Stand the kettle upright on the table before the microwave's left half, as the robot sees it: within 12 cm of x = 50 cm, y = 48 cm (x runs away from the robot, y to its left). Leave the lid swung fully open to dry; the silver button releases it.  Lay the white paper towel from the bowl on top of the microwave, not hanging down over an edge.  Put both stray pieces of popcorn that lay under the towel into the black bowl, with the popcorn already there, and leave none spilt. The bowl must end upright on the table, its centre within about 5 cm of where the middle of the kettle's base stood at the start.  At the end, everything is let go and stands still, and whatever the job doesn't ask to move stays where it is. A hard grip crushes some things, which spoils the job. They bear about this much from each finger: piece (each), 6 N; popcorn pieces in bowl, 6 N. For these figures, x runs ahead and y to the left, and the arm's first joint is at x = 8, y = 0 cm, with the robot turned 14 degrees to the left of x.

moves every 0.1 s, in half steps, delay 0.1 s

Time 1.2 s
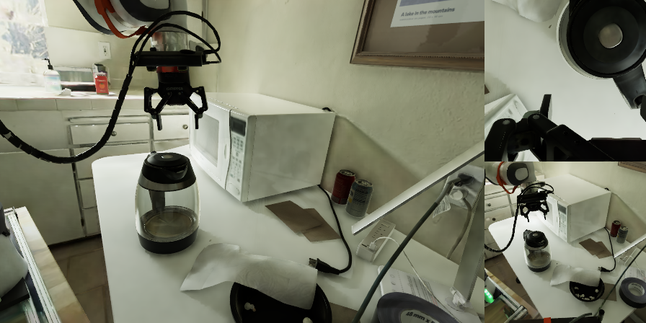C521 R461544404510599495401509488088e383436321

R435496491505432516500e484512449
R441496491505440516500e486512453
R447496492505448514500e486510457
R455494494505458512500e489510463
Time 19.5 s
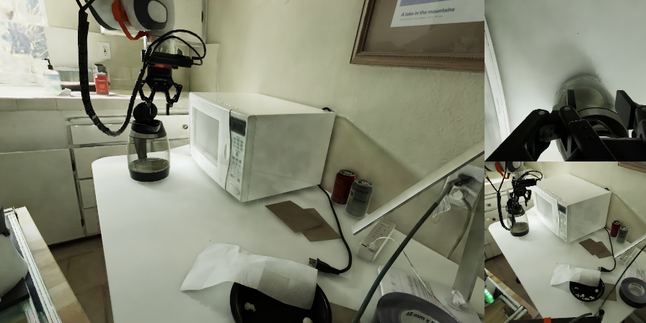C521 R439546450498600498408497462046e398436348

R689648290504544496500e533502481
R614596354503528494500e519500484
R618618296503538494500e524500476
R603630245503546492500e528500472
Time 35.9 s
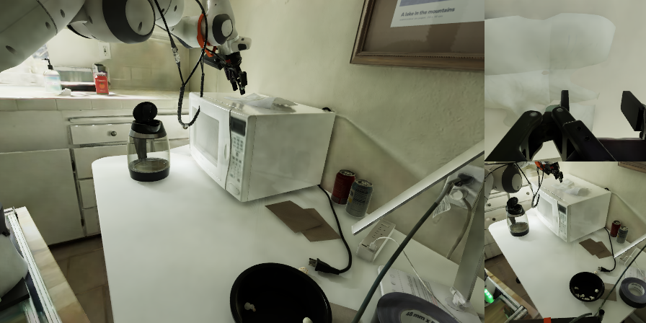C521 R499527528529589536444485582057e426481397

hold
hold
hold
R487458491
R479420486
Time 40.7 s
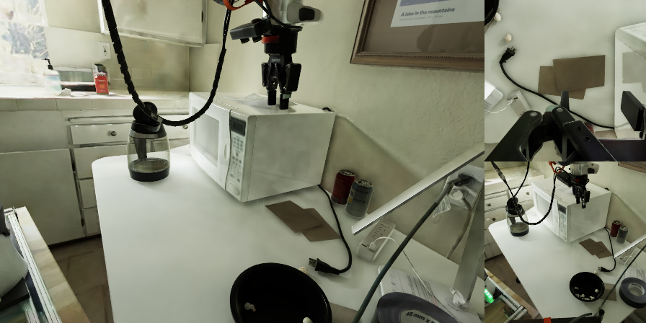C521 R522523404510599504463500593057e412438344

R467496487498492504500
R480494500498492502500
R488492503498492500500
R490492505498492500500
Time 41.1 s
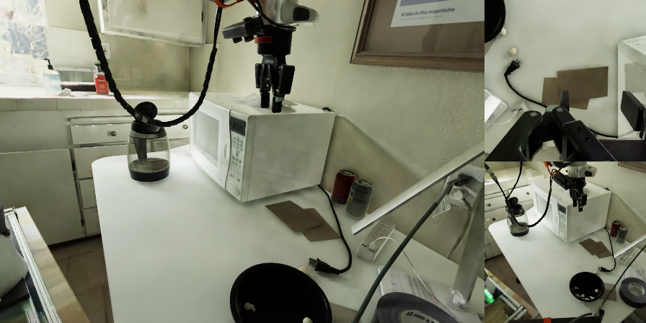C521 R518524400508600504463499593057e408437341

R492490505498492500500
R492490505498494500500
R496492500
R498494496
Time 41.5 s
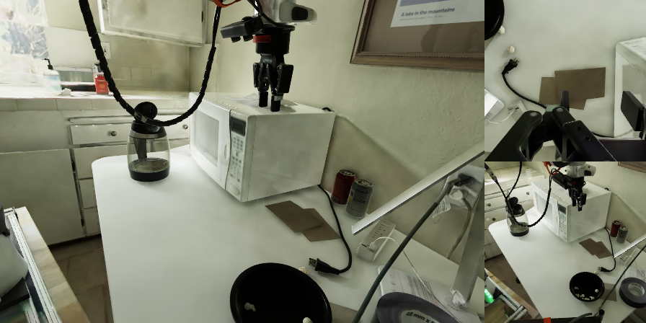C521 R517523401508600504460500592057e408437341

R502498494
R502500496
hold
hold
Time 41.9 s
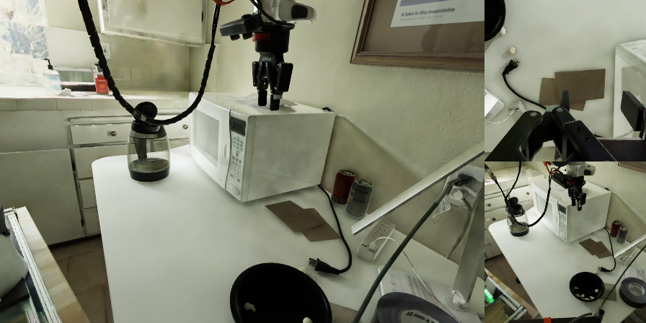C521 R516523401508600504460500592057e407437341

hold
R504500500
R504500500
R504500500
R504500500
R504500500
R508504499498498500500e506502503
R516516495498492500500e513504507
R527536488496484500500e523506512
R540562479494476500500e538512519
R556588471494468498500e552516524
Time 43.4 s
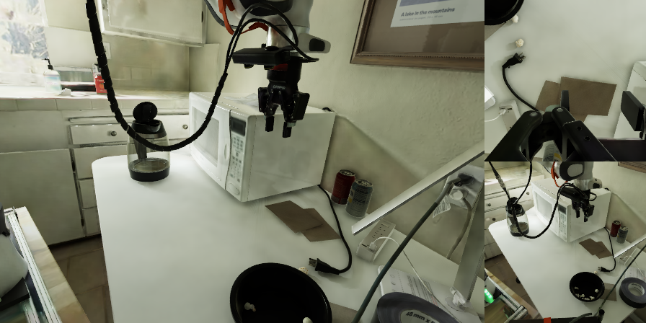C521 R524540393504600500439502579057e417440344

R563662441496440500500e590544517
R553664437496438500500e589548511
R545662434498438502500e587550505
R535658433500440502500e582550499
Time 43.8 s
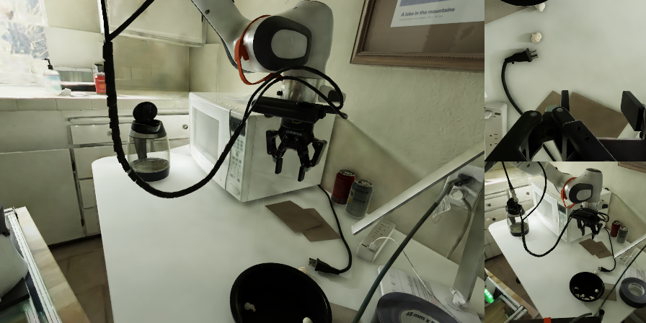C521 R533563383502600498418502558057e430446347

R527648436502444500500e576550494
R519636442502448500500e567548490
R512620449504454500500e557544487
R507600459504460498500e547538488
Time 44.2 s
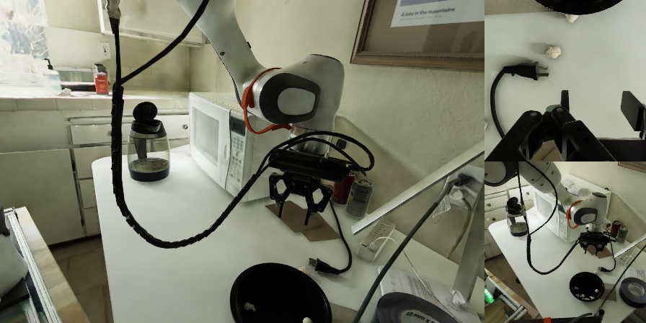C521 R536585372499600498406499533057e441453346

R504576470504468498500e535530489
R503550482504478496500e521518492
R503526494502486496500e510508495
R504510500502492494500
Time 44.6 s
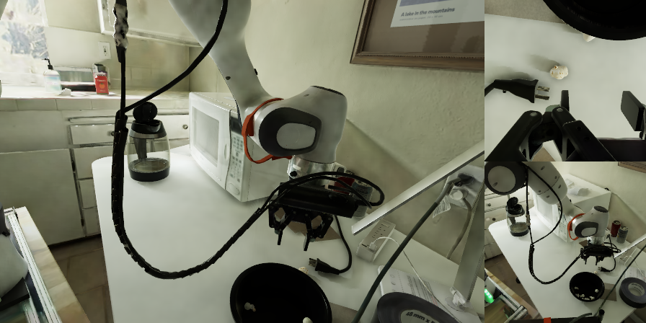C521 R536597367497600499402497519057e447458345

R504502504502496494500
R504502504502496494500
R504502502502498494500
R506502500502498494500
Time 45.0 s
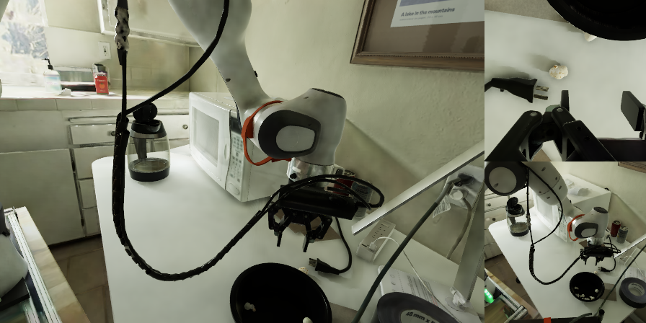C521 R536597367497600499401497517057e448459345

R502502498
R498504496
R496502498
hold
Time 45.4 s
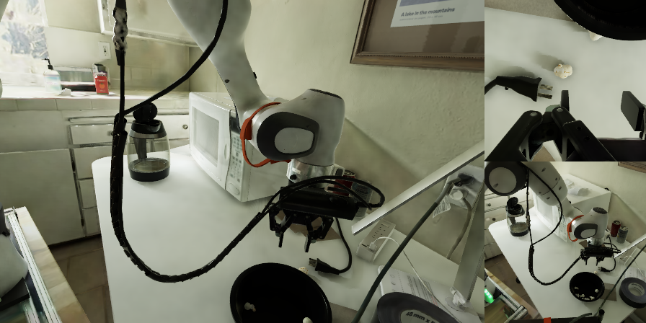C521 R537598367499600500401499516057e448459344

hold
hold
hold
R500496498
R521512486500502500479
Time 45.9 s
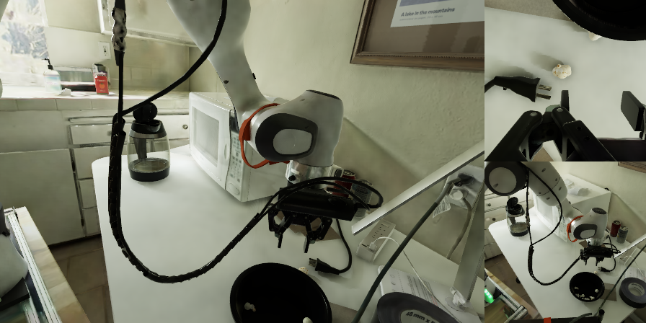C521 R537598367500600500401500516057e448459344

R542530472500504500478
R559542465500504500482
R558562471500502500492
R547578484
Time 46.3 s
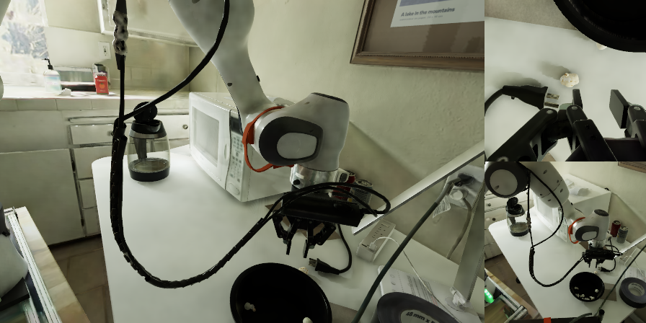C521 R539599364500600500401500517035e449461343

R534574497
R524562504
R523540506
R520522504
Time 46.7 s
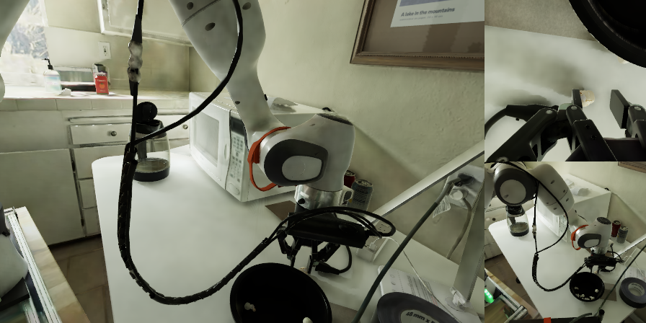C521 R542608362500600501402500518035e454466343

R516514505498500500488
R514514503498500500488
R514514503498500500491
R514514503
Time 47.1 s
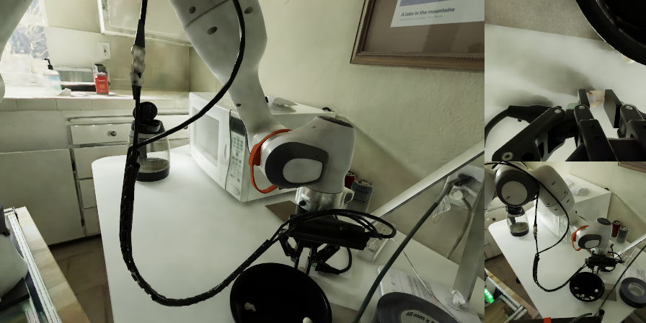C521 R543609362500600501402500518023e455467343

R512512503
R510510501
R504508500
R500506500
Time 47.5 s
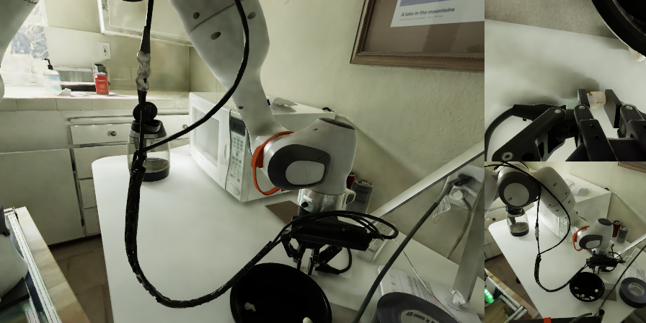C521 R545610362501600500401501517023e456468344

hold
hold
R496456498
R496412498
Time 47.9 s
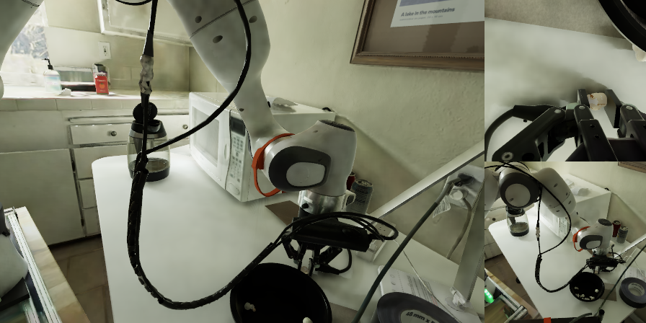C521 R545610363501600500401501517023e456469344

R496372498
R492342499
R486370499
R480414500
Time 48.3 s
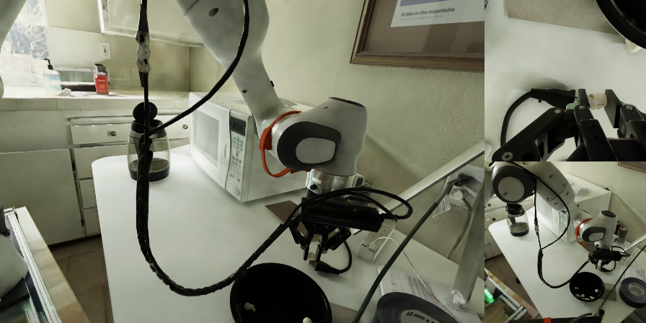C521 R547597362501600499401501517023e453464344

R474458500
R472488500
R472496500
R474494500
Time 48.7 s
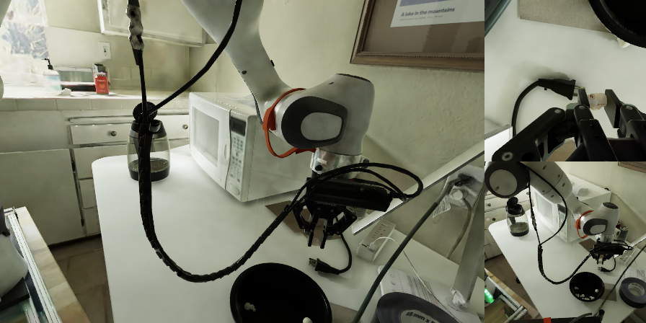C521 R547590362500600499401501517023e449460343

R480490502
R486486503
R492486505
R496490504
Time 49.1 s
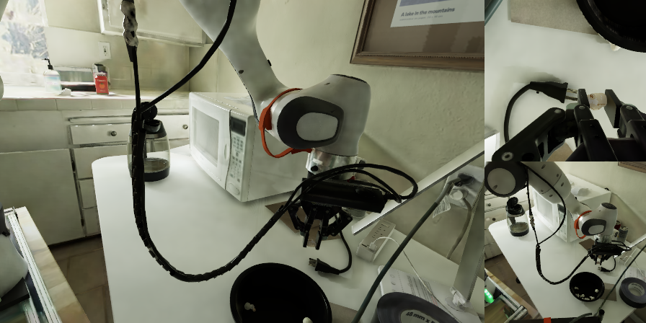C521 R545590362499600499401500517023e448459343

R500496502
hold
R504506502
R504506502
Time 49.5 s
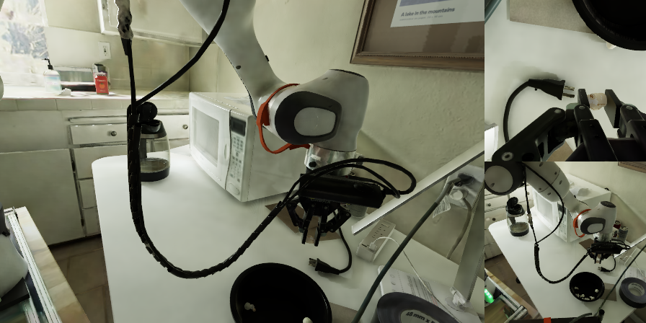C521 R544588362500600499401500517023e447458343

R506504500
R506504500
R506504502
R506504502
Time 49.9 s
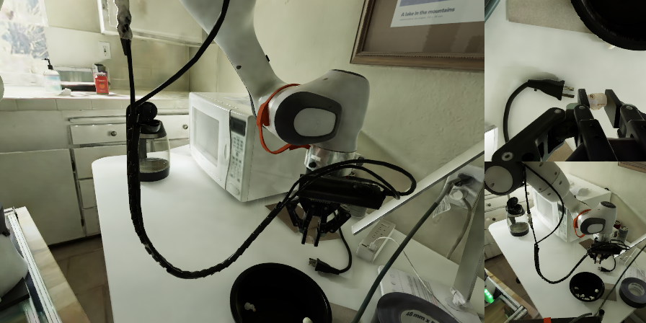C521 R544588362500600500402500518023e447458342

R506504502
R506504502
R504504502
R504504502
R504502502
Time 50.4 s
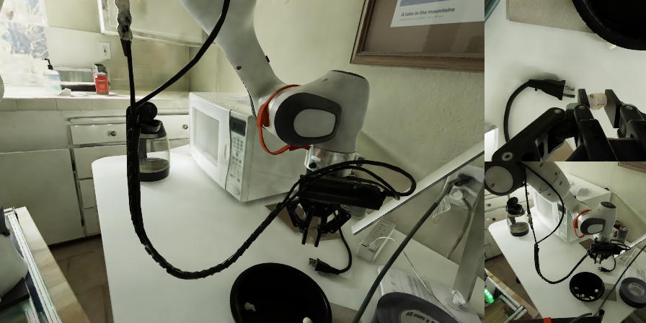C521 R544589362500600500402500518023e447458342

hold
R504500500
R504498500
hold
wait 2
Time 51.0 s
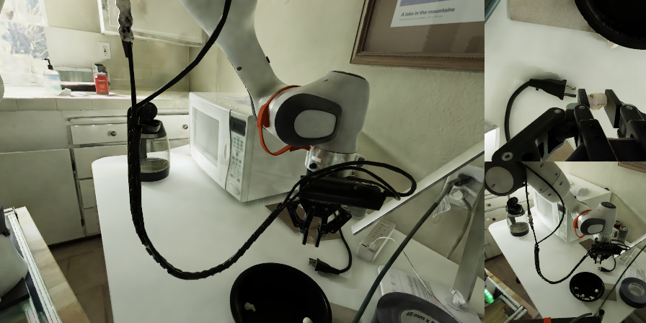C521 R544589362500600500402500518023e447458342

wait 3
R482498475500510498500
R464498451498522496500
R457498441498526496500
R440492429498530494500
R430486424497534492500
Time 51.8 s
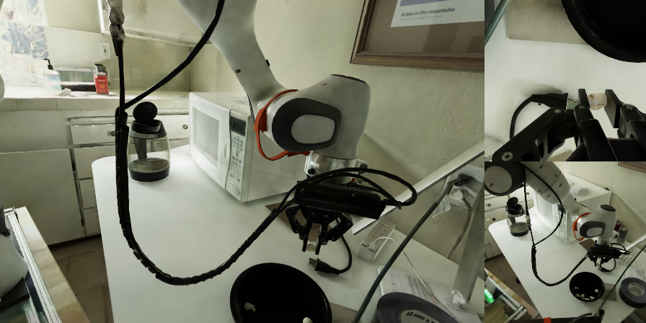C521 R543591357501600499403501526023e446457341

R430480433497530492500
R424480430497532492500
R422482430497534490500
R431484439497530492500
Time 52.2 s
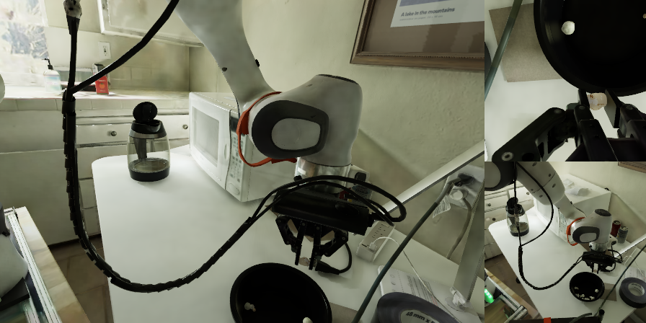C521 R537591346503600497409504541023e442453339

R433510445497526492500
R440534453498522494500
R451532468498516494500
R464550481498510496500
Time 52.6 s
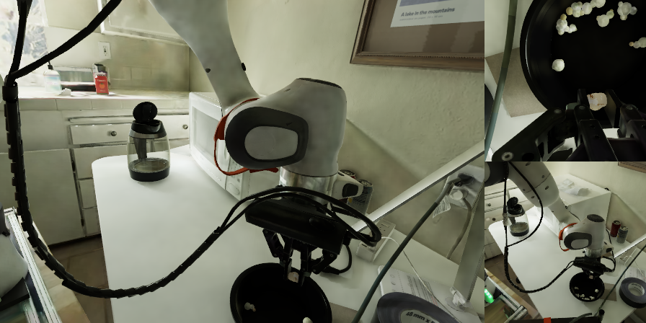C521 R530593338506600496415507552023e439451338

R477566492
R486568497
R490554497
R494530498
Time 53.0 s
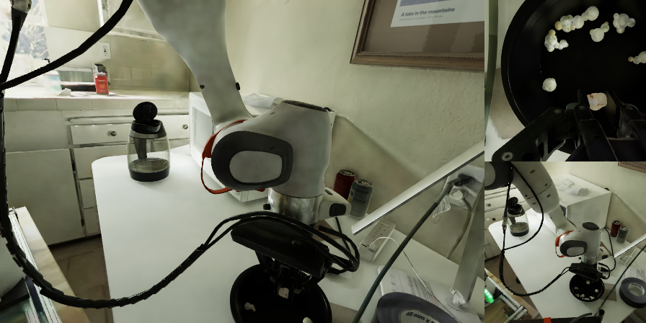C521 R527601337506600495416508554023e442453338

R498508500500500498517
R500496500500500498517
R500492500500500498514
R500494500
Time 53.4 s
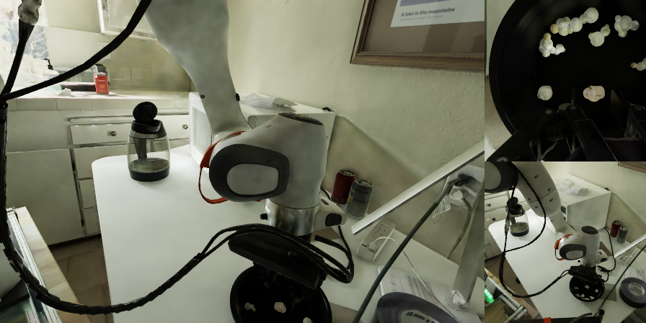C521 R527605336506600495416508554038e444455338

R491460511
R484426519
R469414533496508496500
R447414542494518495500
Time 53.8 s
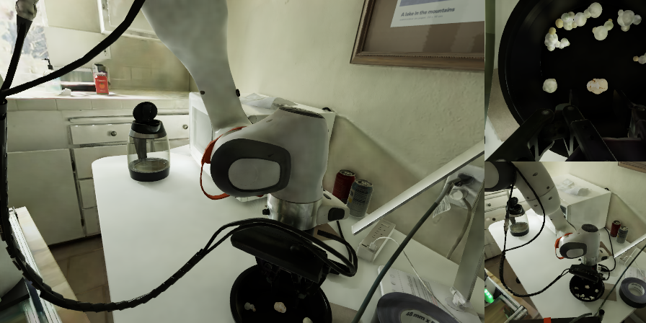C521 R528601337508600496417509555040e442453339

R428434546487528493500
R415454545485534491500
R417470539483536491500
R424478532485532491500
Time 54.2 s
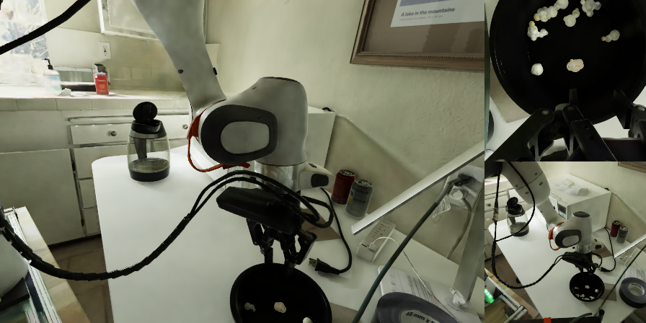C521 R523592345512599489426516565040e433447342

R438482523487528491500
R455484510491518493500
R462486505494516495500
R466486503494514495500
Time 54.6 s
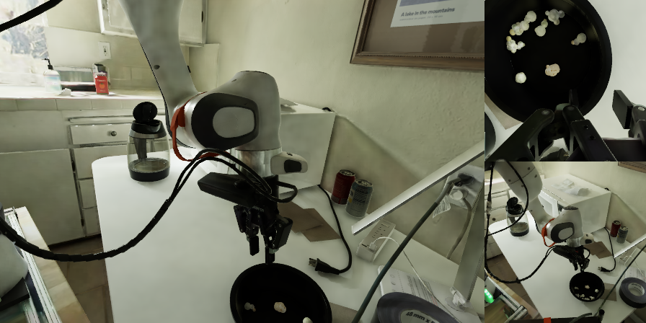C521 R516590350515597483437523574040e428445345

R466486503492512497500
R466486505492512497500
R464486505492512497500
R464486503492512499500
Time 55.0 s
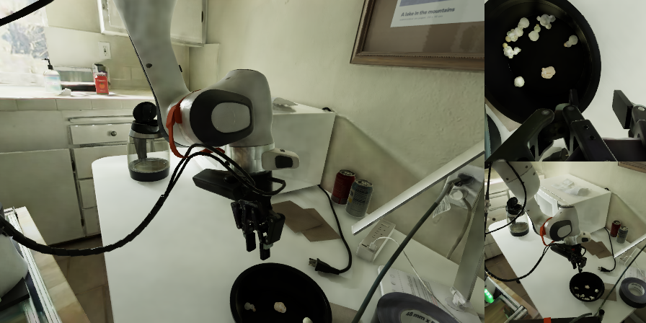C521 R514590352516597480443526578040e426444346

R466486501492510499500
R472488496492506501500
R477488492494502500500
R479490490494500500500
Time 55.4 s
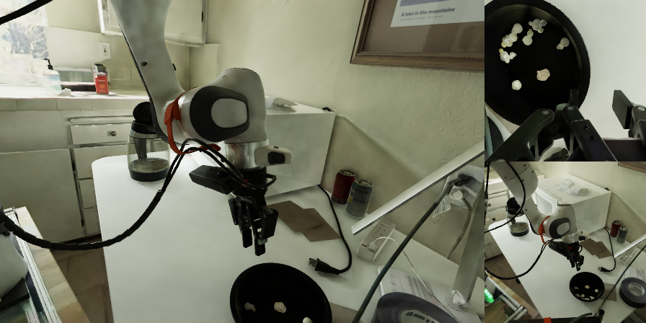C521 R512589354517596478447528580040e425443346

R481490488
R481490488
R483492491
R488492495
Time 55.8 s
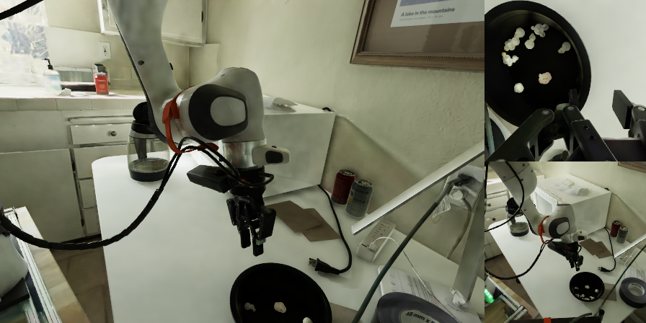C521 R511589353517596476447529580040e424443346

R494496498
hold
hold
hold
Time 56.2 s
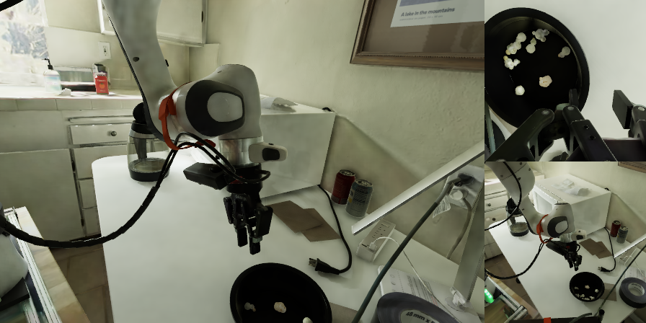C521 R510587352516596476447529579040e422442345

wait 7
R507526493
R511550485
R516572481
R524586480
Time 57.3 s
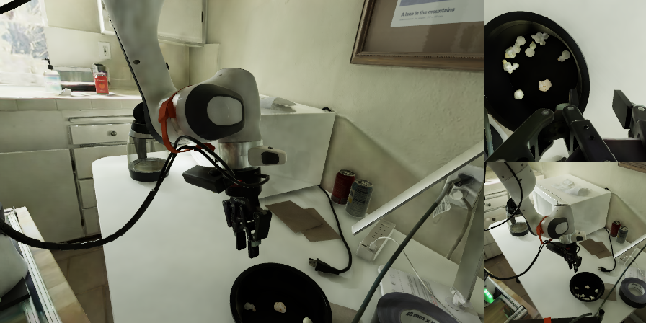C521 R509590351515596475447529579040e424443346

R527576484
R527560488
R526538494
R524518500
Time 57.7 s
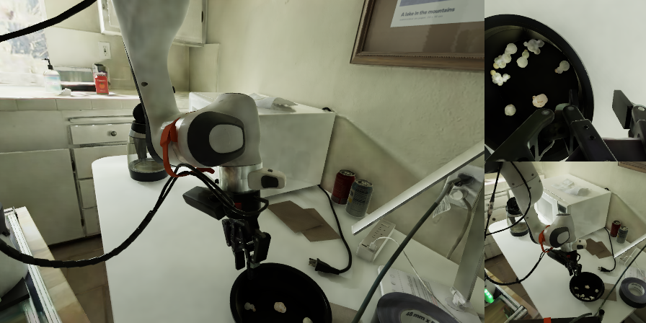C521 R509600348515596474447529579040e431448350

R520506502504500496460
R518502503504500496460
R516502503504500498463
R514502501504500498473
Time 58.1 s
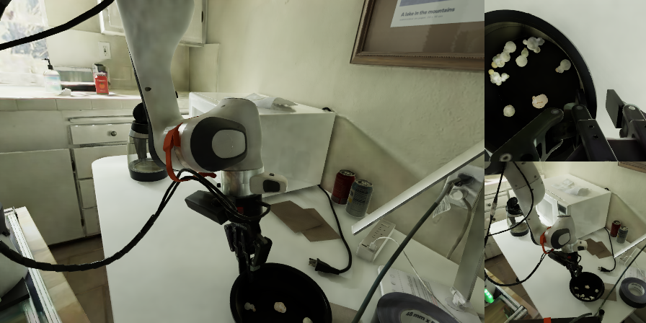C521 R511602348515595474447530579022e433449351

R512504501504500498484
R506506502502498500489
R500508504502498500489
R498508504500498500489
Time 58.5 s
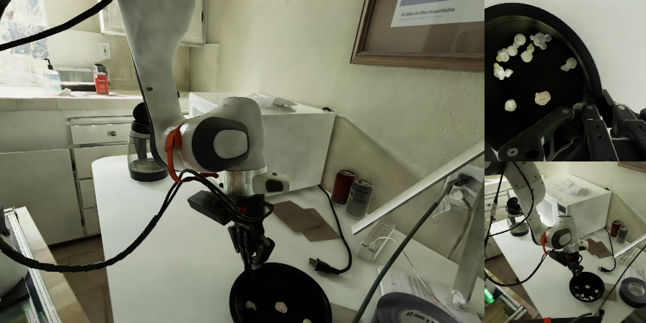C521 R512601348516595475448530580011e433449351

R498508504
R498506504
R498506502
R498504502
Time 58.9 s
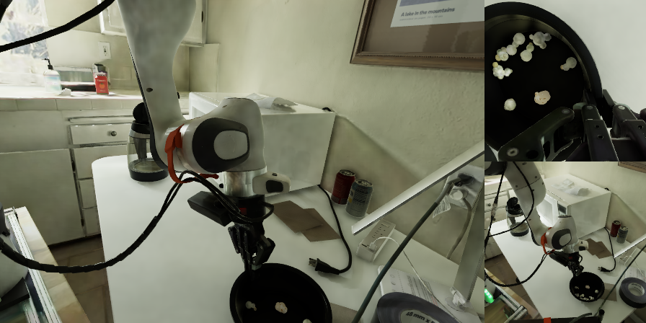C521 R513601348516595475447530580011e433449351

R494492500
R492480499
R490446497
R488410495
R486414495
R481424494
R473448492
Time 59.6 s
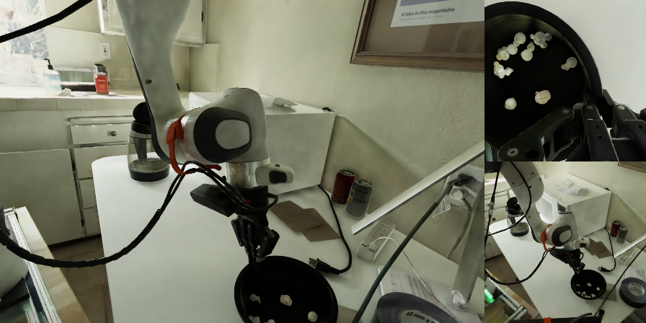C521 R514596349518595476447530579011e431447349

R471466490
R471476490
R475478490
R481476494
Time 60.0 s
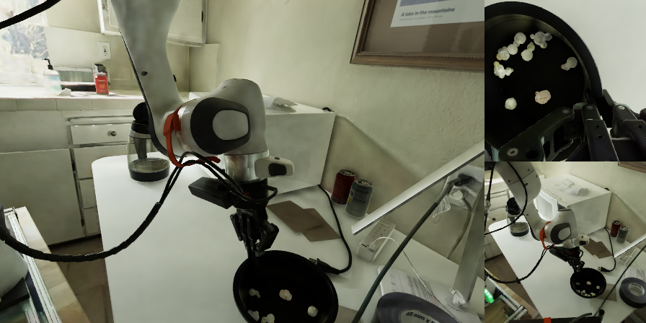C521 R513593348517595475447530579011e428445347

R488478497
R492484501
R496494502
hold
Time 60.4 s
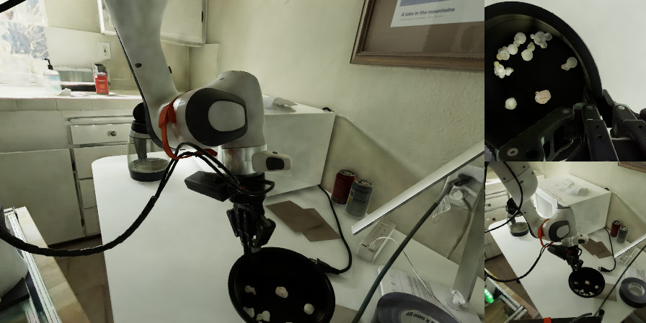C521 R511590347516595475447530579011e425443345

R502506502
R504506502
R506506500
R506506500
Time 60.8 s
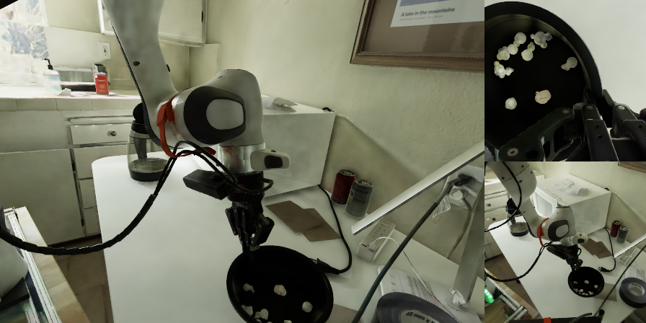C521 R510589348516596475447530579011e424443345

R506506500
R506506500
R506504502
R506504502
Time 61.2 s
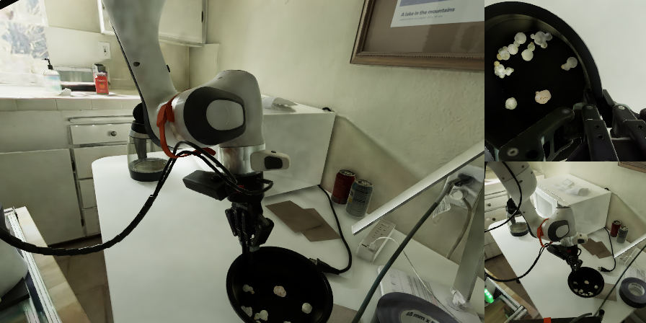C521 R510590347516595475447530579011e424443345

R508502503
R506500503
R506500502
hold
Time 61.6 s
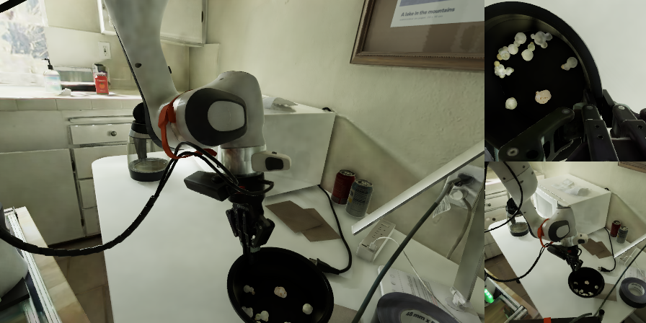C521 R511590347516595475447530579011e425443345

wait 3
R478500520
R455502540
R436502555
R419500565
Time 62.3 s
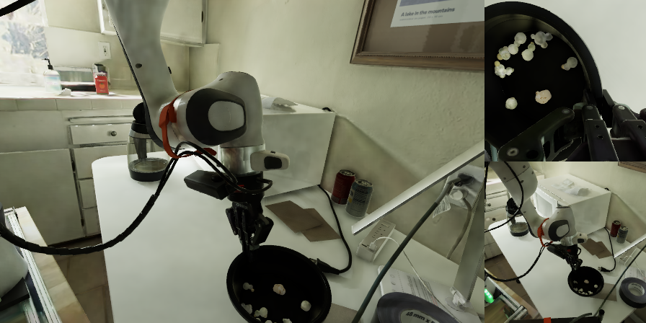C521 R509591350516596475447530579011e424443346

R411496564
R410490558
R410486554
R410484554
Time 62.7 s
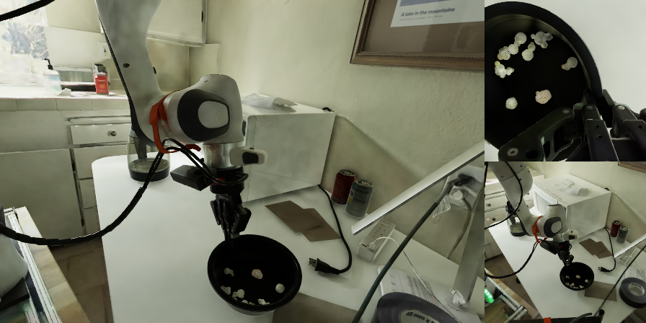C521 R500593361516596476447529580011e421442348

R412484551
R412484551
R412484551
R416484547
